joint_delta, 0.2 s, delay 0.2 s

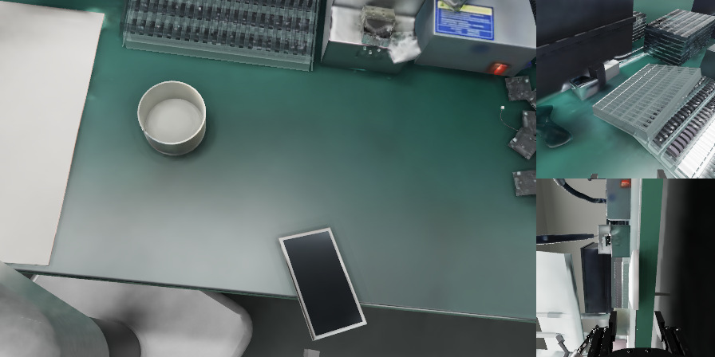R joints -45 49 -31 -75 126 -5 76, 176 -306 5, 93 37 0, 0 0 -100, 44. L joints 7 19 -21 -117 3 55 -43, 467 326 166, 79 -21 -58, -26 -96 -1, 70. Camera 130 -196 873, 26 8 -96, 52 -85 7

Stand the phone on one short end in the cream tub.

R517501502488501501473486
